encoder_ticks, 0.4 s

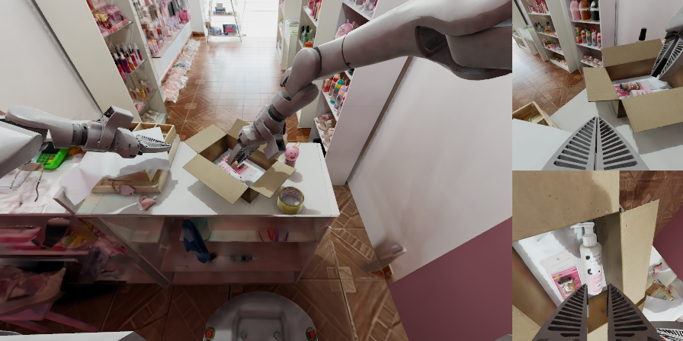R joints 55 -9 -138 -67 -42 35 -15, 584 100 105, 8 54 -84, -60 70 39, 33. L joints 41 62 3 -87 -26 25 -59, 617 342 138, 54 -56 -63, -76 -65 -7, 0. Base. Head 0 48. Camera 61 27 624, 68 0 -74, 1 -100 0
2678,1942,482,1281,1567,2442,1882,33,2518,2748,2078,1059,1746,2330,1378,0,0,0,2048,2048,2589

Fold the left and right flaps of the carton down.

2679,1942,483,1283,1567,2443,1880,1,2518,2748,2078,1059,1746,2330,1378,0,0,0,2048,2048,2588
